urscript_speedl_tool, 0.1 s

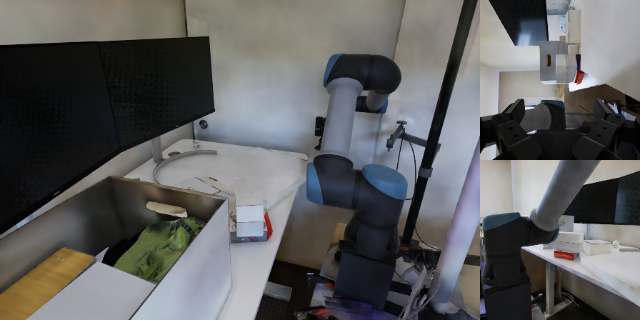R 334 433 1186, -64 6 -76, 6 100 3, 85. Camera 588, 0 41 91, 100 0 0

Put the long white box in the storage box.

speedl(in_tool([0.033, -0.106, 0.230, -0.67, 0.25, 0.33]), a=5)
rq_move(0)
